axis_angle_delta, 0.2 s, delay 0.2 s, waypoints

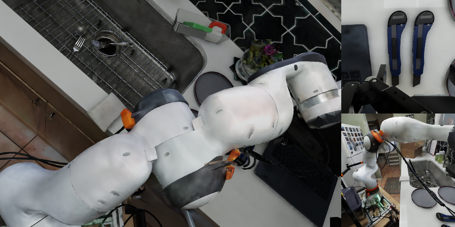R 666 176 128, -8 -7 -99, -69 72 1, 88. Camera 1 0 856, 40 29 -87, 92 -12 38

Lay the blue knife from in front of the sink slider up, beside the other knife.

position: -0.3 -0.4 -0.2; rotation: -0.64 0.44 0.63 2.4; gripper: 8.7
